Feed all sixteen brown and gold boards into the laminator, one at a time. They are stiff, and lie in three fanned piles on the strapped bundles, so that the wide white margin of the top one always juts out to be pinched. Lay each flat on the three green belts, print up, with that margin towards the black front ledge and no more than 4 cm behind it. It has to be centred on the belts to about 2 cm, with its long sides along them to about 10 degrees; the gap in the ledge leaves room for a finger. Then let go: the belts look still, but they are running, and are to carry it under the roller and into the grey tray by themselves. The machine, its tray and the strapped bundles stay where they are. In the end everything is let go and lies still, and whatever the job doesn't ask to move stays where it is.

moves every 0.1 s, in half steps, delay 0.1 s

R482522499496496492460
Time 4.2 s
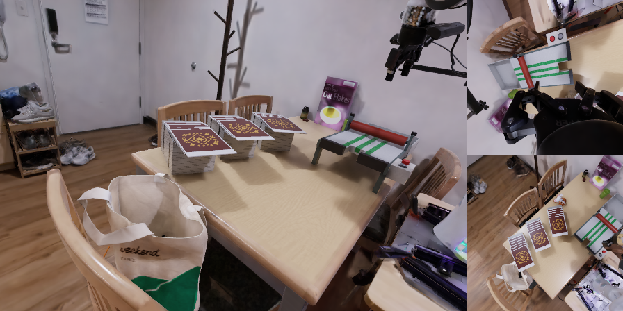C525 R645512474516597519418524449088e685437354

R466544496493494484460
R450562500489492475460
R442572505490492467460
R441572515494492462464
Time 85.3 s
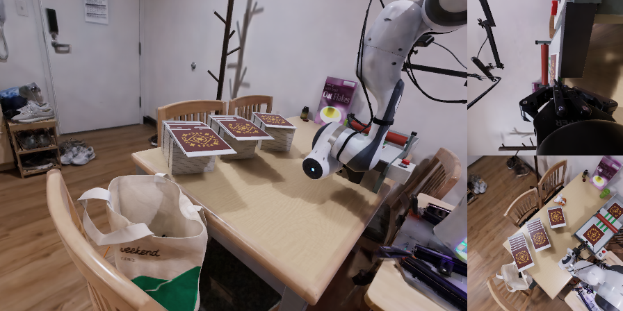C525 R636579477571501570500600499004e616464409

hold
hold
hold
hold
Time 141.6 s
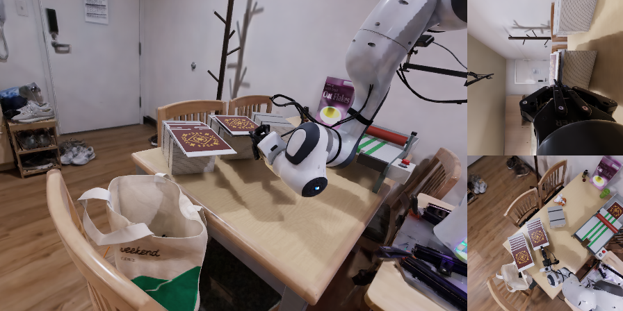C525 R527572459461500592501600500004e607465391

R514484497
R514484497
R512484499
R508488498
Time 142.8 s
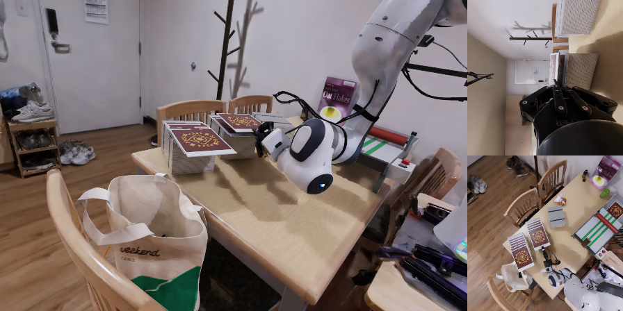C525 R529570458461500592501600500004e609462390

R498504502
R498504504
R498504504
R498504502
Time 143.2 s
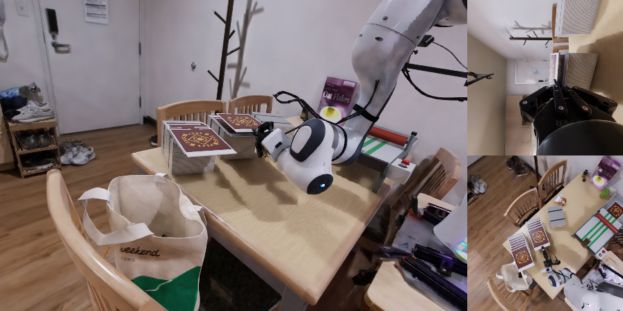C525 R529570458461500592501600500004e609462390

R496504502
R496504500
R496504502
R496504502
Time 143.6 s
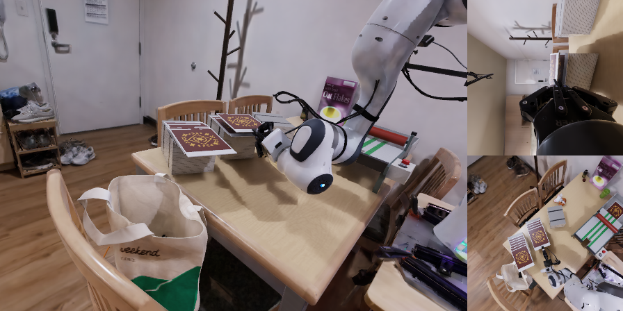C525 R529570458461500592501600500004e609462390

R498502502
hold
hold
hold
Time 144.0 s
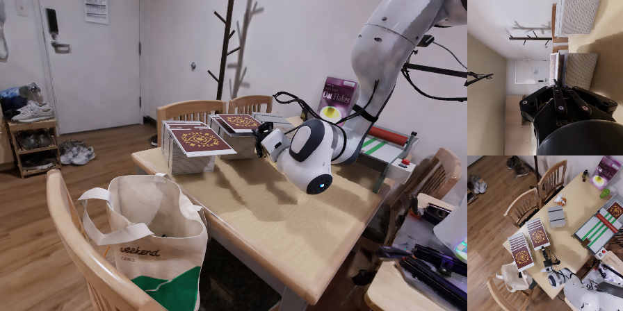C525 R529570459461500592501600500004e609463390

hold
hold
hold
hold
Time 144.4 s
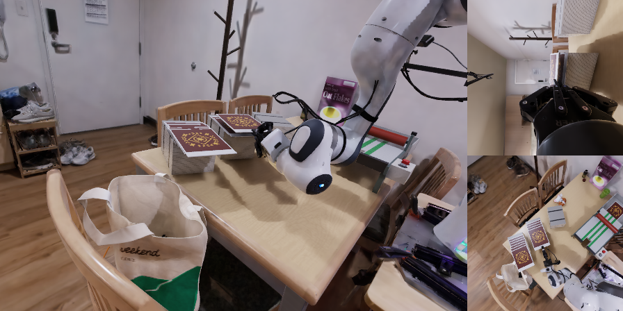C525 R529570459461500592501600500004e609463390

R530492499500508500497
R558484501500518500497
R584478500500526500497
R598470499502530500497
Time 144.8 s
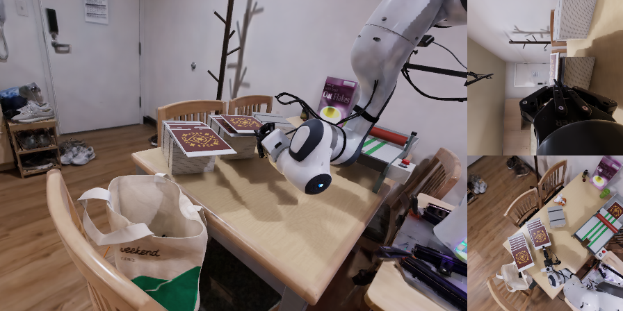C525 R534571460469502595501600498004e609462389

R608464497504530498497
R612462498504530498497
R614462500504530498497
R614462500504530498497
